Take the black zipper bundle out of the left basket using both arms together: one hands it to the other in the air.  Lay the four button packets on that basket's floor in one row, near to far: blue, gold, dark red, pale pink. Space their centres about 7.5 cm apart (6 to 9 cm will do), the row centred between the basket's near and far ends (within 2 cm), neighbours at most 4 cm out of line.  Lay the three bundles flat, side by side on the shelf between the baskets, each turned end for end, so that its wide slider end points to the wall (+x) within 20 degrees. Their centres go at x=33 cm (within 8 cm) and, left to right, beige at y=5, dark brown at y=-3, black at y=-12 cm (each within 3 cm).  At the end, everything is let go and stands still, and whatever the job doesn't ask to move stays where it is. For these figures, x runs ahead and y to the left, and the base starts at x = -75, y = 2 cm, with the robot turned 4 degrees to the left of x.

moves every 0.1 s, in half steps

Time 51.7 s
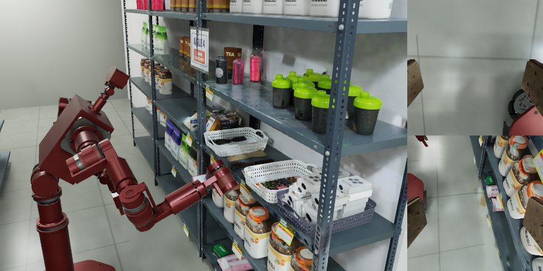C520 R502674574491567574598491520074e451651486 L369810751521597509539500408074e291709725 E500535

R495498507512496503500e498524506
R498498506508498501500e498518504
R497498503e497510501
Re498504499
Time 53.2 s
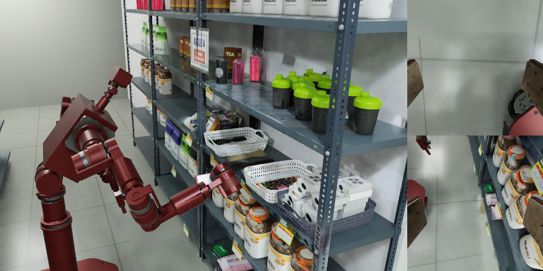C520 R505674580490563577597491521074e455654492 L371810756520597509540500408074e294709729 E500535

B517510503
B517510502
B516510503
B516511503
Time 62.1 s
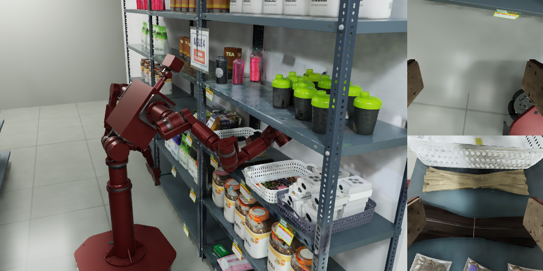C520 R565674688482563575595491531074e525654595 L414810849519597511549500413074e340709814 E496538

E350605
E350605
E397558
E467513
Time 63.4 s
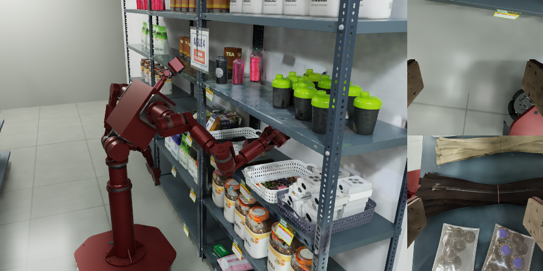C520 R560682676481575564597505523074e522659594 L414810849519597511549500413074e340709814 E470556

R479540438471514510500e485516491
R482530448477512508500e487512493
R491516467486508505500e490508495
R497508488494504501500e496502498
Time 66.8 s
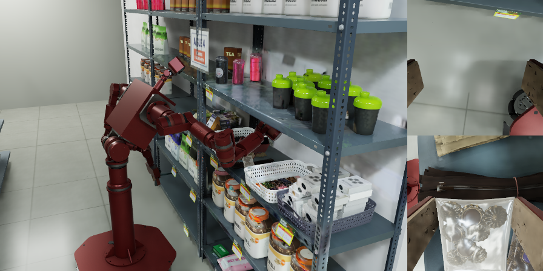C520 R555685681482580558598507520054e522648590 L414810849519597511549500413074e340709814 E470556

R500446546533496511490
R502440548533494509490
R502438548533494509490
R502442546531496509490
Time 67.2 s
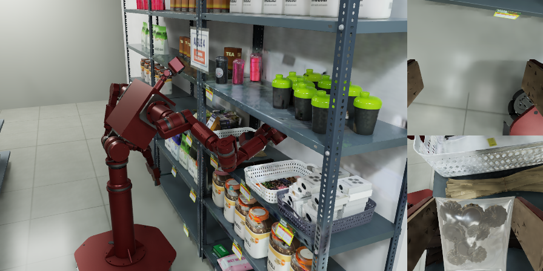C520 R555673692475562575596508526053e524655594 L414810849519597511549500413074e340709814 E470556

R502446544532496507490
R500470524518498504490
R499492506
hold
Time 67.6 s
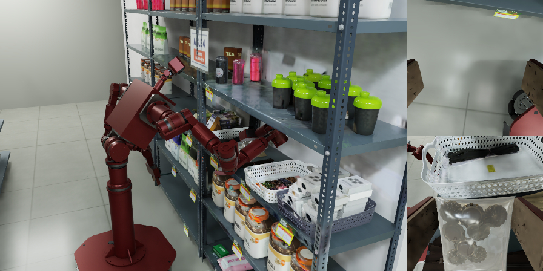C520 R555667696472552580596508528053e525659599 L414810849519597511549500413074e340709814 E470556

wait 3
R505502508e505508510
R517508532504502500490e514524529
R529510565508504501490e523542556
R532510599510504501490e535548585
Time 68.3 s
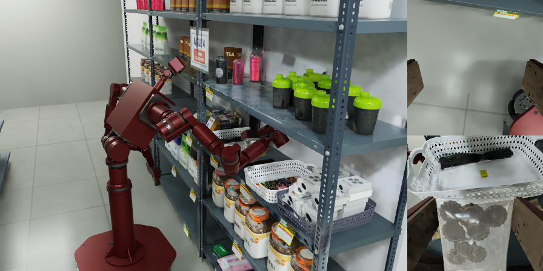C520 R560669706474549583596507526053e529664607 L414810849519597511549500413074e340709815 E470556

R525502631510500497490e543542610
R511492653506494495490e549526631
R495480662503490492490e549506637
R482472651501488488490e542490626
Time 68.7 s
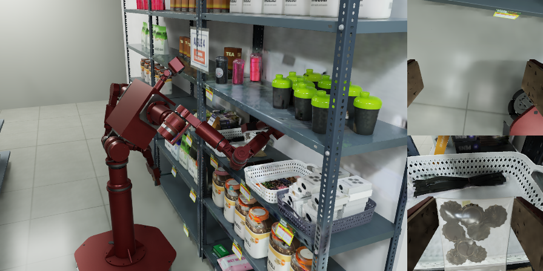C520 R561668738472548583595502531053e538669632 L414810849519597511549500413074e340709814 E470556

R476474618499488488490e530482601
R482482573499492492490e517486562
R494490528e506494523
R500496504
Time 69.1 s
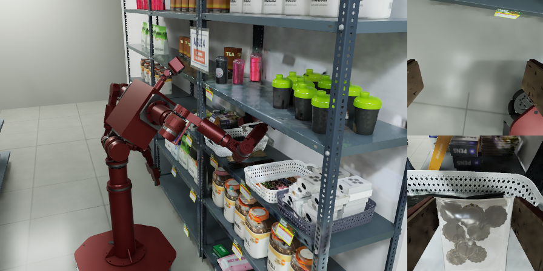C520 R558664752470549582593497536053e542667646 L414810849519597511550500413074e340709814 E470556

hold
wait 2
R500512502494502497490
R498526504486500495490
R498528504484500495490
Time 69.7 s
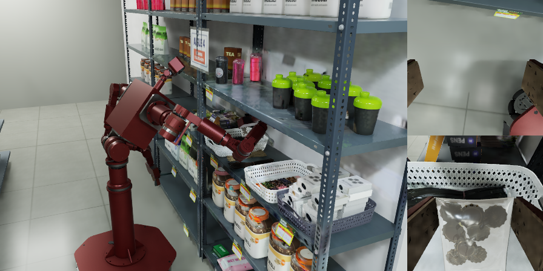C520 R558668752472555579594497535053e542666646 L414810849519597511549500413074e340709814 E470556

R498526504486500495490
R500516502492500497490
R498514502492500497490
R498524502486500495490
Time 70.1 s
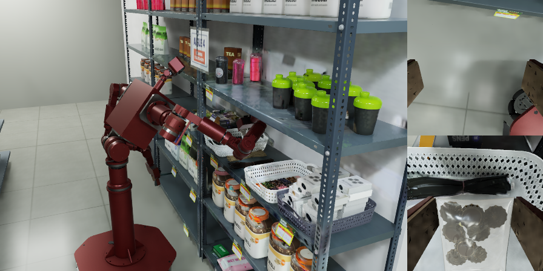C520 R558673753474562574594497535053e543664648 L414810849519597511549500413074e340709814 E470556

R500528504484500495490
R500526504486500495490
R498520504488500495490
R498522504486500495490
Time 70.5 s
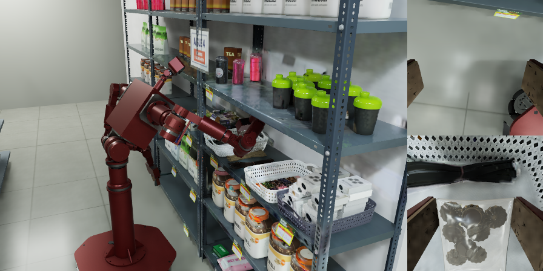C520 R557678754477571567594497535053e544662651 L414810849519597511549500413074e340709814 E470556

R498526504486500495490
R498526504486500495490
R500528504484500495490
R500522504488500497490
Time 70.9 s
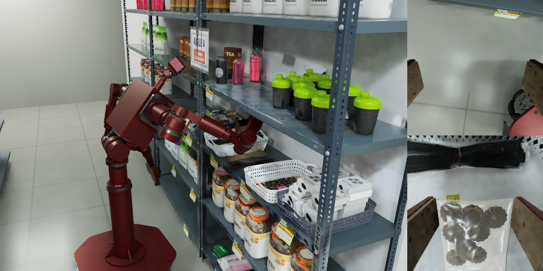C520 R557684754480578559593498535053e544660656 L414810849519597511549500413074e340709814 E470556

R498522504486500497490
R498526502480500494490
R498526502479498492490
R500518502486498495490
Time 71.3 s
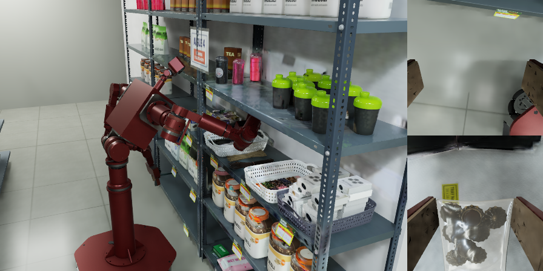C520 R557689755483586548593499536053e545657661 L414810849519597511549500413074e340709814 E470556

R500518502484500495490
R500526502479500492490
R500526502479500492490
R498526502475500492490
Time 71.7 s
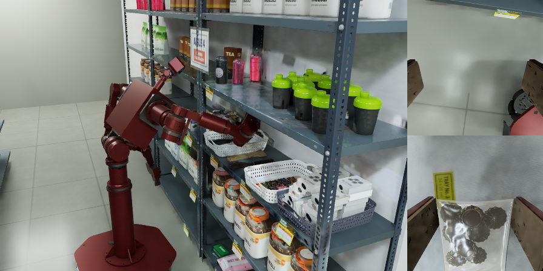C520 R557695755488594533593499536053e545654668 L414810849519597511549500413074e340709814 E470556

R498526502471500489490
R500516502481500492490
R500516500481500492490
R500524498473500490490
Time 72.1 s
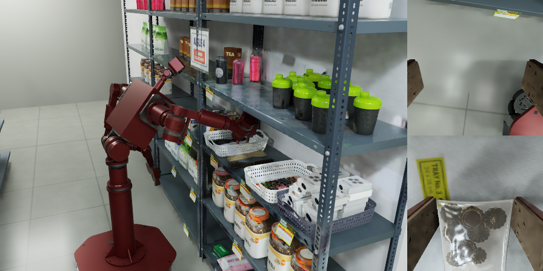C520 R557700754494599515593500535053e543650677 L414810849519597511549500413074e340709814 E470556

R498514502482498494514
R498502504496498500507
hold
hold
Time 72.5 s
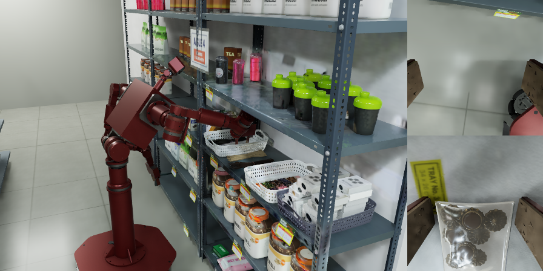C520 R557701755496599510593500536061e542649681 L414810849519597511549500413074e340709814 E470556

hold
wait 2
R500488498514500503500
R500476498525500508500
R505474492529502511500
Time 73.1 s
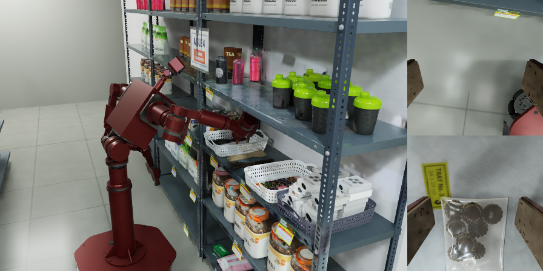C520 R557697755492597522593499536061e544651674 L414810849519597511550500413074e340709814 E470556

R505472490531502511500
R505470486533500511500
R505470486533500511500
R510464477531502511500
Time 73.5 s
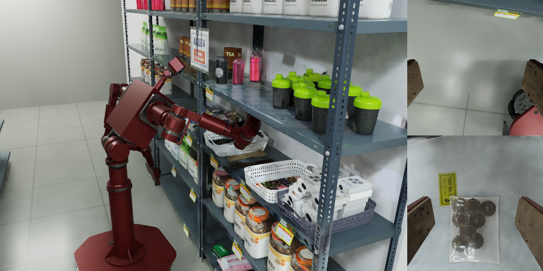C520 R558690752484587546593498536061e545657660 L414810849519597511549500413074e340709814 E470556

R513456467531500511500
R515452463533500511514
R515452463533502513514
R513454463529502511500
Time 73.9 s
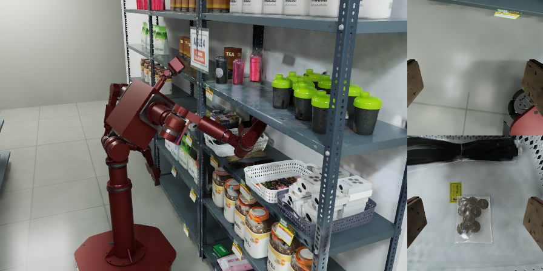C520 R561680745477572566594497535074e544661645 L414810849519597511549500413074e340709814 E470556

R511456465527500510500
R508476481516500505500
R502496496
hold
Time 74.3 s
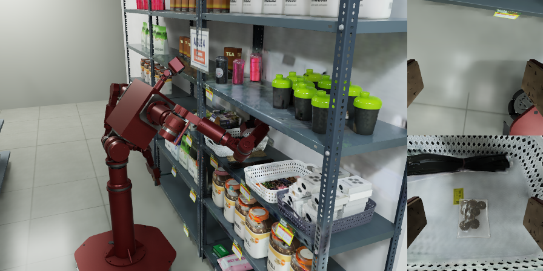C520 R562675741475564573594497535074e542663638 L414810849519597511549500413074e340709815 E470556

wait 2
R527514468496504498500e497500486
R586544387482514495500e492496451
R630566292466524493500e487488421
R626562238460528494500e480480406
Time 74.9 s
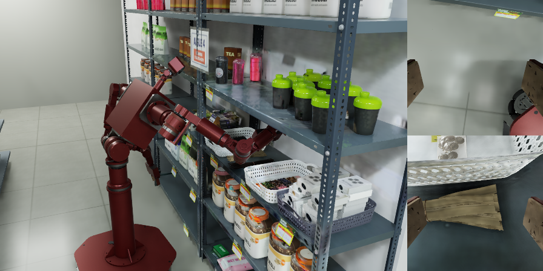C520 R582685711486576563597497524074e541662629 L413810849519597511550500413074e339709814 E470556

R587542249464524499500e480476412
R541518333478514502500e485480444
R512504435492506501500e494492477
R501500490
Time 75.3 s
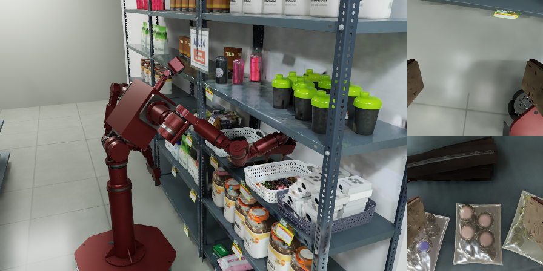C520 R590689681491585553599501515074e538658617 L415810849519597511549500413074e340709815 E470556

R500500500
hold
hold
hold
R501512506488500499491
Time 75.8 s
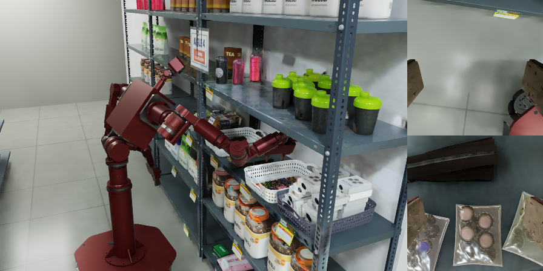C520 R590690681492586551599501515071e538658618 L414810849519597511549500413074e340709815 E470556

R501524510478502498491
R501514508486500497500
R501514508484500497500
R501522510476500496500
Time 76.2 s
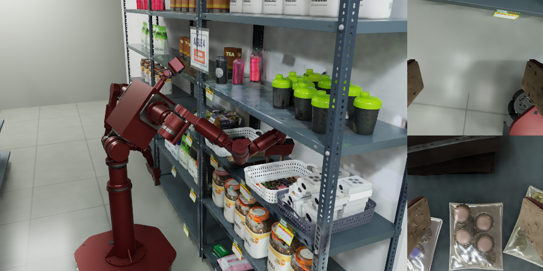C520 R591694682494592538599501514066e540658622 L414810849519597511549500413074e340709815 E470556

R501518508480498496500
R501518508480500498500
R501524508476502498500
R501518508482500497500
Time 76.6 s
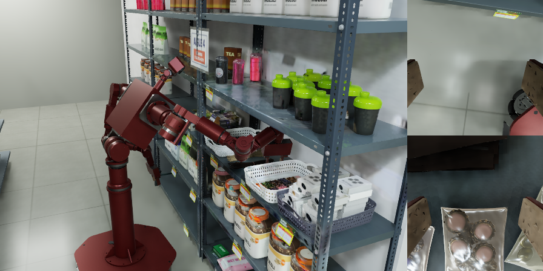C520 R591699684496597523599501514066e542657628 L414810849519597511549500413074e340709815 E470556

R502518504482500497500
R500524500476500496500
R500516500484500499500
R500504502496500500477
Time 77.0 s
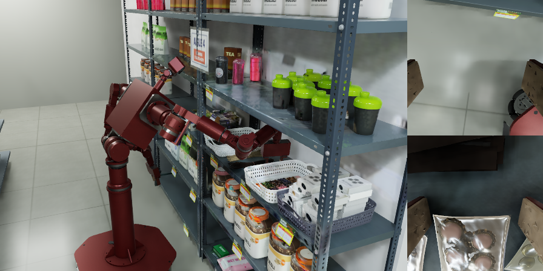C520 R591702685498599511599500514060e543657633 L414810849519597511549500413074e340709815 E470556

R500500502500500500477
R500500500500500500489
R500500500500500500489
R500500500500500500489
R500486504514498503490
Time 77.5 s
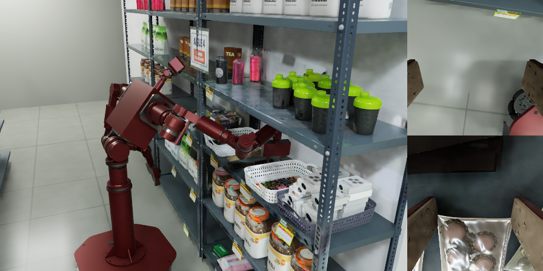C520 R591701685498599513599500514054e543657633 L414810849519597511549500413074e340709814 E470556

R499472508526496506490
R499466510531496509490
R497464512533496509490
R497464514533496509490
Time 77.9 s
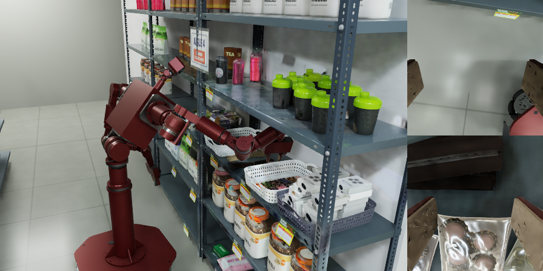C520 R590694688490593535598503518054e543657629 L414810849519597511549500413074e340709814 E470556

R497464516533496509490
R494458522533496509490
R494454526533494509490
R493448536533494509490
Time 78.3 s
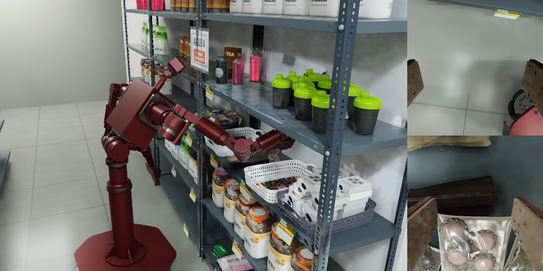C520 R590685693483580557597504523054e542658628 L414810849519597511549500413074e340709814 E470556

R492442545533496511490
R490440547533496509490
R490438547534494507490
R490442545531494509490
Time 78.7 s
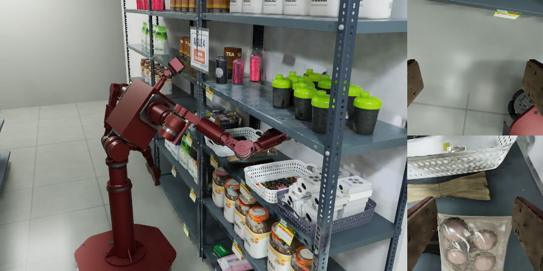C520 R587672703475562574596505528054e544658633 L414810849519597511549500413074e340709815 E470556

R490444543529496509490
R494468524516498503490
R500494504
hold
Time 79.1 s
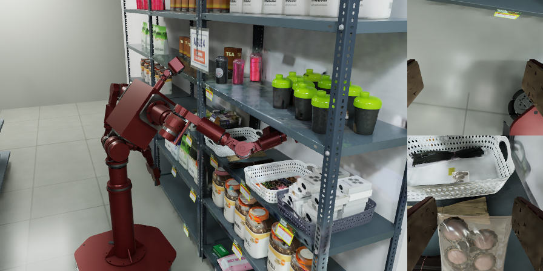C520 R586667707472553580595505530054e544659637 L414810849519597511549500413074e340709815 E470556

hold
R499502516e501504514
R493508558500496498490e504514549
R485512605501492494490e503524589
R478510643503494492490e498528620
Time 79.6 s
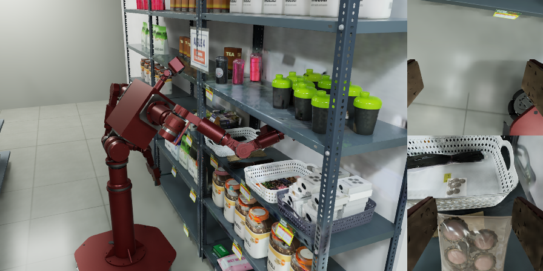C520 R584669722471554579595503532054e544662649 L414810849519597511549500413074e340709815 E470556

R469504660503494492490e487528639
R461494659504496494490e478518643
R458488643504498496490e469510630
R463486611e469502604
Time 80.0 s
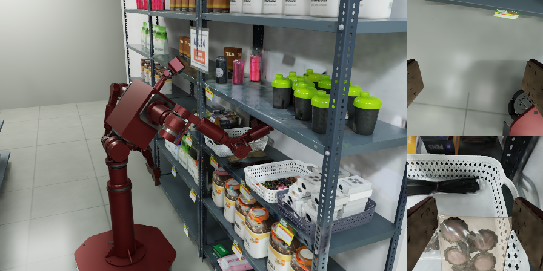C520 R576668754472553580594498535054e540666676 L414810849519597511549500413074e340709815 E470556

R474488568502500498490e479500562
R490496525e490502521
hold
hold
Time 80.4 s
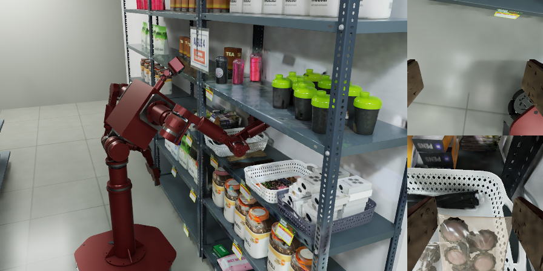C520 R574666761472553580594496535054e537666684 L414810849519597511549500413074e340709814 E470556

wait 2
R500512502494500497490
R498524504488500495490
R498526504486500495490
R498526504486500495490
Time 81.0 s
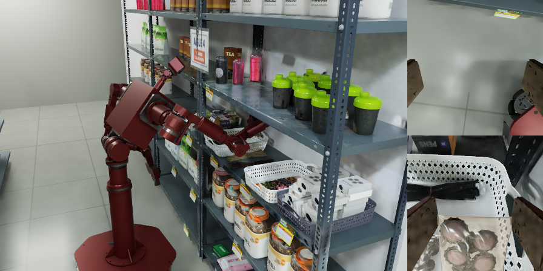C520 R574671761474560576594497535054e537666684 L414810849519597511549500413074e340709814 E470556

R498526504487500493490
R497528506487500493490
R499528506484500495490
R500526504484502495490
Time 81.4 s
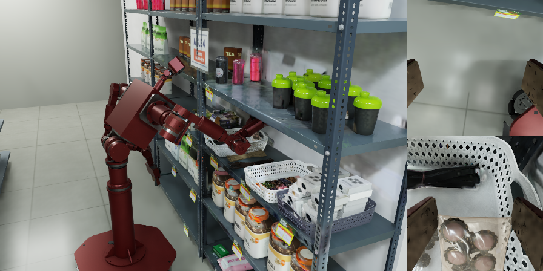C520 R573677762478569568594496535054e537666685 L414810849519597511549500413074e340709814 E470556

R498520502488502495490
R498522504490500495490
R497526506489500493490
R498528504487500493490
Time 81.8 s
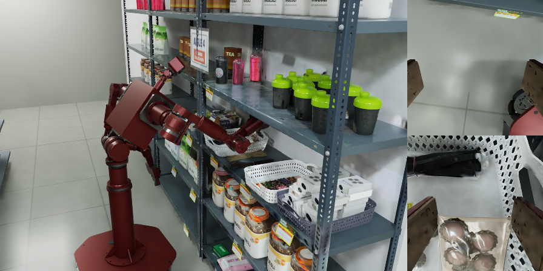C520 R573683763481576562594495535054e536666686 L414810849519597511549500413074e340709814 E470556

R498528504484500495490
R498520504488500495490
R500520502487500493490
R500526502481502492490
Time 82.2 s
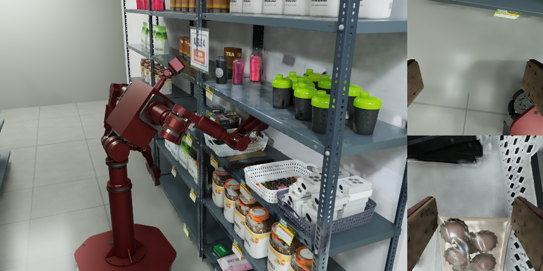C520 R573688763486584553593494535054e536664687 L414810849519597511549500413074e340709814 E470556

R500526502479502490490
R498526502479500490490
R500526502477500490490
R500524502479500490490
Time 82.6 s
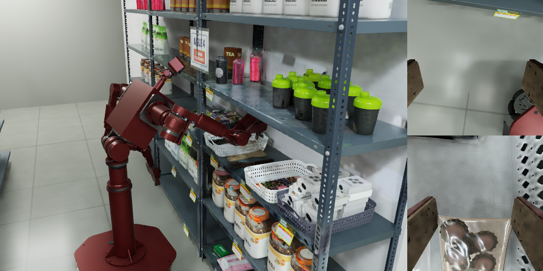C520 R573694764492592538593493536054e535661691 L414810849519597511549500413074e340709814 E470556

R500522500477500490490
R500526500471502487490
R500524500471502485490
R500522500471500487490
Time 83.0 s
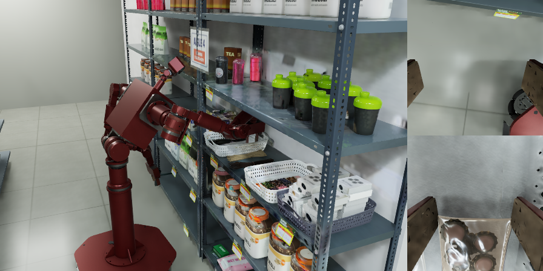C520 R573700764502598518593492536054e533656697 L414810849519597511549500413074e340709814 E470556

R500510500485500493514
R498498502498500498507
hold
hold
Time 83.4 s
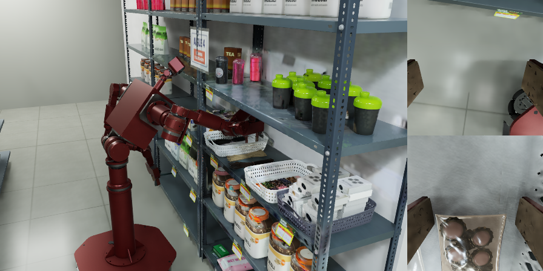C520 R573700764504599514592491537062e533654699 L414810849519597511549500413074e340709814 E470556

hold
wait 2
R500492498512500505500
R500482498523498512500
R503478494529498515500
